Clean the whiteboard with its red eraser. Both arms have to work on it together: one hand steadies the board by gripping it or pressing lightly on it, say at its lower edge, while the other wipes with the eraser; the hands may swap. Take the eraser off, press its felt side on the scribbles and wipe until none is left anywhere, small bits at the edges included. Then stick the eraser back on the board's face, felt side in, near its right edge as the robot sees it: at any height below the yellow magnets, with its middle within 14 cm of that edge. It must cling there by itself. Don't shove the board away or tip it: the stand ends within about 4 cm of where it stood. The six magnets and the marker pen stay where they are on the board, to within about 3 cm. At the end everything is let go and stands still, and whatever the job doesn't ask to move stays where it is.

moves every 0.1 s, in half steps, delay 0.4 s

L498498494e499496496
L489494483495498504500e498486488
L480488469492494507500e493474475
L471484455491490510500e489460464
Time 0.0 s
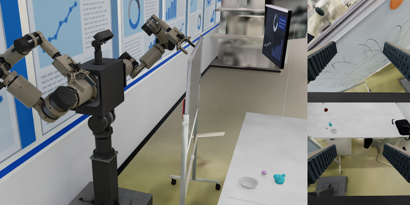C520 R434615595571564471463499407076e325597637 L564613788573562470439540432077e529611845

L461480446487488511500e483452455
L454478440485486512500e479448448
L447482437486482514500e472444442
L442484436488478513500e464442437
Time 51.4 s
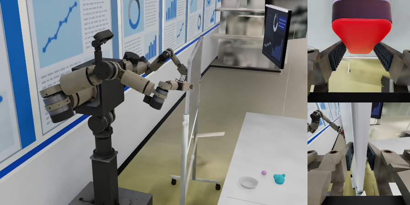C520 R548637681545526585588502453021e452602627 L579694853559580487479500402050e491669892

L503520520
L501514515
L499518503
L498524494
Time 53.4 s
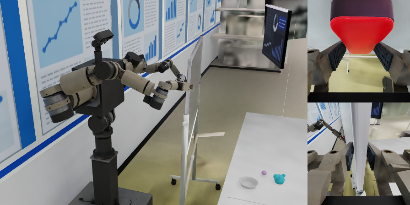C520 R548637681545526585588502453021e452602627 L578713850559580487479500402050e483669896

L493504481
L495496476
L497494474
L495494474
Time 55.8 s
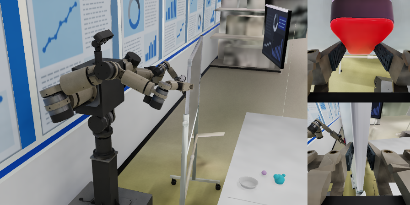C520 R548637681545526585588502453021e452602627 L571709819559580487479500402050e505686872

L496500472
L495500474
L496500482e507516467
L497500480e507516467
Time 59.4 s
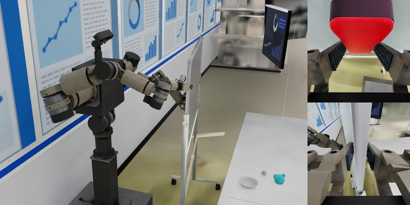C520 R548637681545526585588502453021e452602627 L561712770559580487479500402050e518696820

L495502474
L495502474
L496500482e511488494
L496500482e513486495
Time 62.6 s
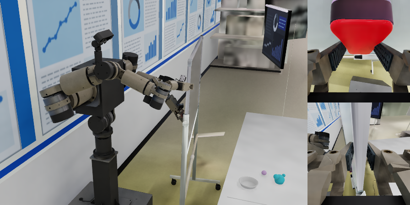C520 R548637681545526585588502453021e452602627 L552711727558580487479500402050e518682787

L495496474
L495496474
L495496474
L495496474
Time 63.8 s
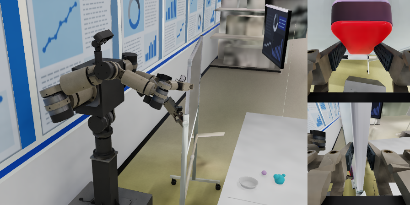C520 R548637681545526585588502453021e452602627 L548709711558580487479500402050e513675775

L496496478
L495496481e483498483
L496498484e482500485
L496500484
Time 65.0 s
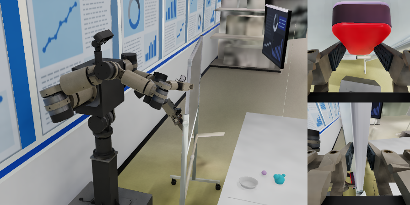C520 R548637681545526585588502453021e452602627 L546707699558580487479500402050e506669766

L498500494
L500500494498500501500
L500500494
L499500496
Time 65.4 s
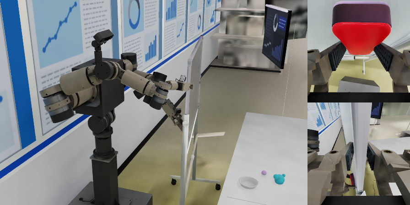C520 R548637681545526585588502453021e452602627 L545707697559580486479499402050e505669765

L499500496
L500500494
L500498494
L499498496
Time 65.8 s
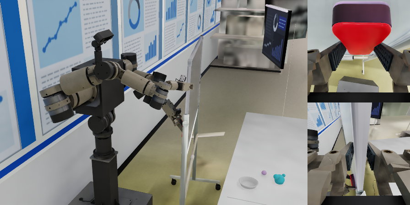C520 R548637681545526585588502453021e452602627 L545707696559580486479498402050e505668764

L499500496
L499500496498500501500
L499500496
L500500496
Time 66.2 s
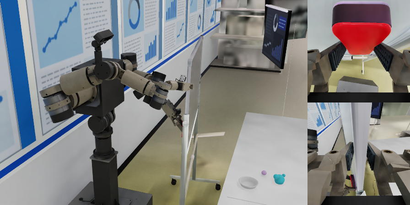C520 R548637681545526585588502453021e452602627 L545707695559580486479498402050e504668763

L500500496
hold
hold
hold
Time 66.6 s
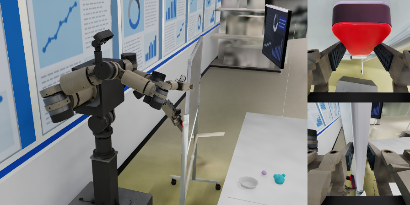C520 R548637681545526585588502453021e452602627 L545707694558580485479497402050e504667763

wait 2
R500500500500500500514 L500500500500500500514
R500500500500500500513 L500500500500500500514
R501500502499500498509 L500500500500500500510
hold
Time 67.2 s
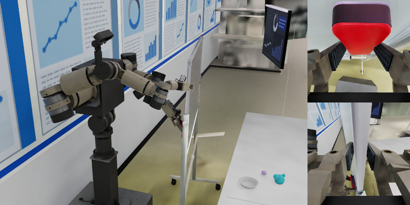C520 R548637681545526585588502453021e452602627 L545707693558580485479497402050e503667763

hold
hold
hold
R499492492500500500540 L492492501500500500514
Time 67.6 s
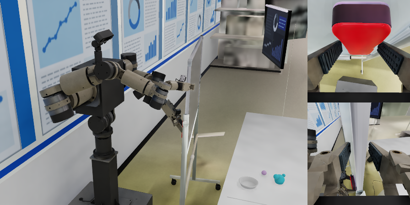C520 R548637680545526585588502453033e452602627 L545707693558580485479497402062e503667763

R496482484500500500540 L484482502500500500514
R497480480500500500530 L482480503498500501510
R497480480500500500512 L482480503
R497482482 L484480504
R497482482 L484480502
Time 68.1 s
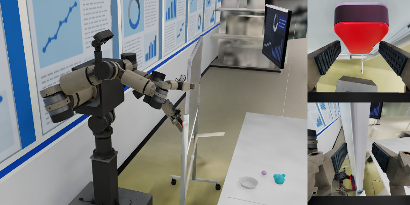C520 R548636680545526585588502453045e452602627 L544706694558580485479497402065e503667763

R497480482 L482480503
R497480482 L482480503
R498488488 L490488502
R500496496 L498496501
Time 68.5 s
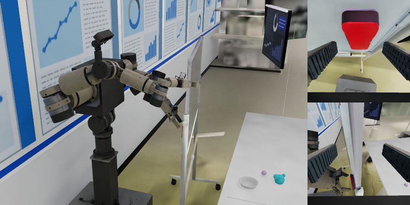C520 R547631675545526586588502453074e451600624 L540701695558580485479497402075e503665762

hold
hold
hold
L500496500e504496500
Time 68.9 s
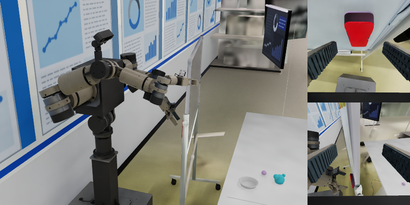C520 R546628672545526585588502453074e450600622 L537698695558580485479496402075e503663761

L499486503496500501500e515486507
L501472508493502505500e532476516
L503460514493502505500e543462523
L502450523493502503500e549450529
L500444534494502502500e552442536
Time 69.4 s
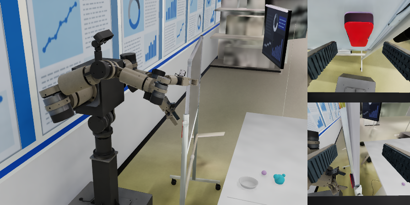C520 R546628672545526585588502453074e450600622 L536697695558580484479496402075e504662762

L498442548496502501500e552434542
L501440561e550430550
L504444573503500497500e545426552
L504452580506500493500e537428553
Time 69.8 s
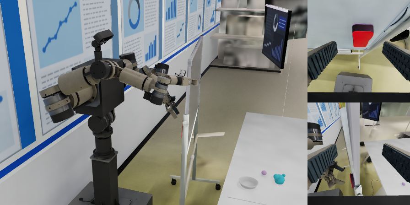C520 R546628672545526585588502453074e450600622 L536688699554581479478490403075e513653767

L507458583507498491500e528434553
L509464582509496490500e523440549
L509472571507496491500e515452541
L510480556505496492500e510466533
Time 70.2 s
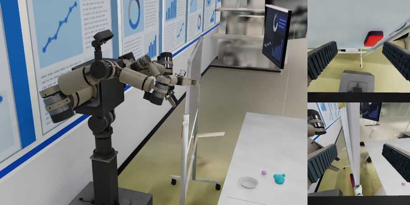C520 R546628672545526585588502453074e450600622 L535677714554581479477491403075e523638778

L506488532502498495500e505480519
L502496510e503492507
hold
hold
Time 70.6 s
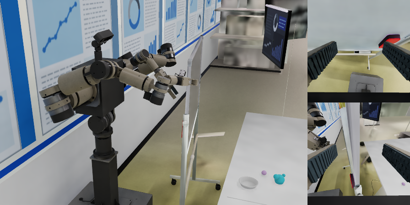C520 R546628672545526585588502453074e450600622 L537670731560579486479499402075e528627787

hold
hold
L507492508502498499500e500490504
L521470528505494496500e501470521
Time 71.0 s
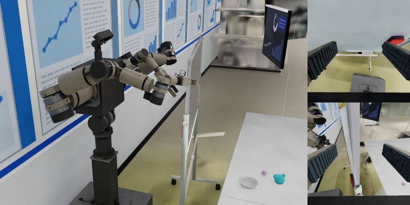C520 R546628672545526585588502453074e450600622 L537669733561578486479500402075e528623790

L536440557505490492500e501444542
L544412584507486489500e498422565
L541392604507482489500e488408581
L531378623504480488500e475400599
L514374634501480491500e463404612
L494378639498482494500e450414619
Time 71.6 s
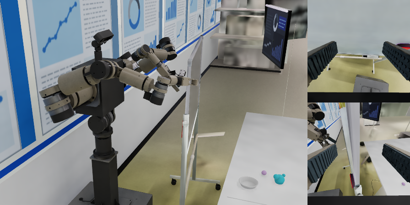C520 R546628672545526585588502453074e450600622 L543660743565576493485504401075e528615797

L474390638496484495500e441428622
L459406631494488496500e437444617
L452426618493492498500e437464611
L450446600491496499500e442478596
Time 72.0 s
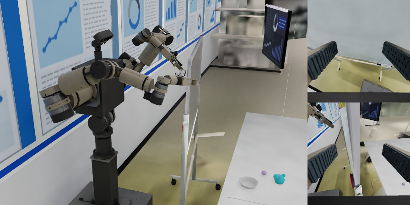C520 R546628672545526585588502453074e450600622 L547634771570571506500508400075e522595819

L455462579493500498500e452490578
L465474556496500500500e465496556
L480486531e480500531
L492494512e494502513
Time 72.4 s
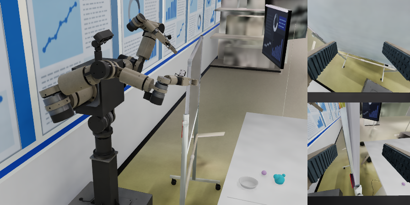C520 R546628672545526585588502453074e450600622 L538615799570570509509504400075e509584843

L498500501
hold
hold
hold
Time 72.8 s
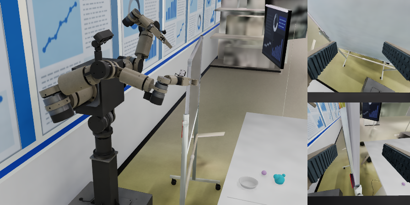C520 R546628672545526585588502453074e450600622 L532611809571571507509501400075e502582854

hold
hold
hold
hold
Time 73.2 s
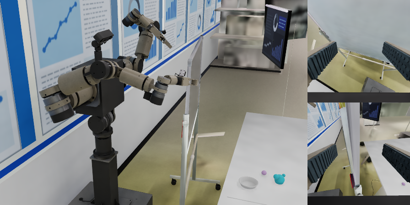C520 R546628672545526585588502453074e450600622 L532611809571571507509501400075e502582854

hold
hold
hold
hold
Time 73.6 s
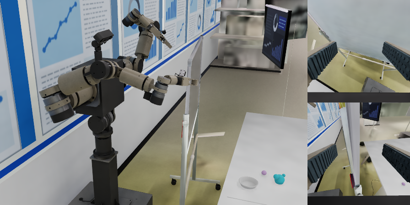C520 R546628672545526585588502453074e450600622 L532611809570571507509501400075e502582854

hold
hold
hold
hold
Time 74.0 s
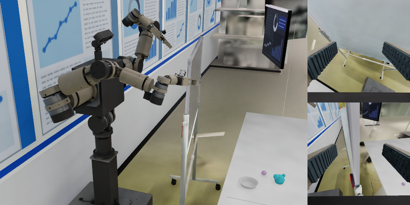C520 R546628672545526585588502453074e450600622 L532611809570571507509501400075e502582854

done
